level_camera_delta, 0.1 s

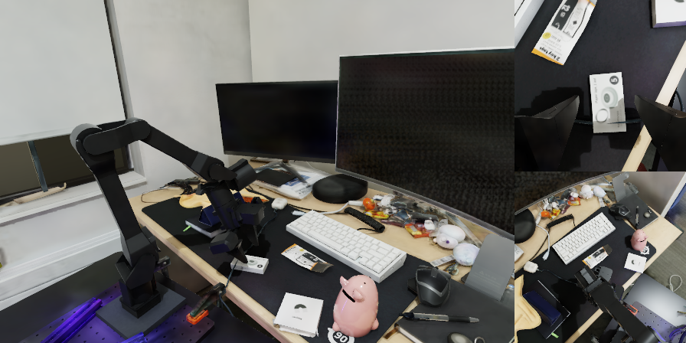R -42 455 688, 40 91 -9, -37 7 -93, 68. Camera 508, -2 33 94, 100 5 0

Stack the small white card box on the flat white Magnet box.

R494499501494492502501
